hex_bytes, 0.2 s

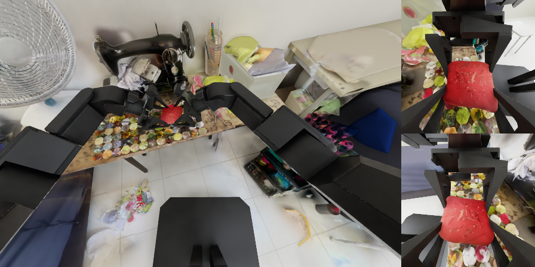R -95 407 313, -85 52 -8, -10 0 100, 75. L -130 406 308, 79 61 9, 11 1 -99, 76. Base. Camera 500, 0 87 50, 100 0 0

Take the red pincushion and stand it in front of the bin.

8097F27FB8018177FC6227F07FA8048087EE7FA597800800800
